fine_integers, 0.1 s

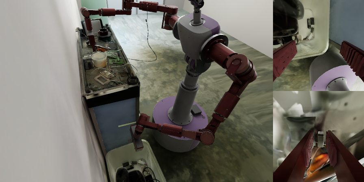R 710 -491 30, 0 4 -100, -2 -100 -4, 19. L 570 257 -371, 4 -24 -97, -1 -97 24, 71. Base. Camera 729 800 697, -22 -69 -69, -95 30 0
71032,-49118,2972,-30983,270,66,1925,56998,25681,-37135,28998,-59,550,7142,0,0,0

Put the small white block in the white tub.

71056,-49086,2766,-30993,270,74,1807,56995,25699,-37137,29002,-46,540,7166,0,0,0
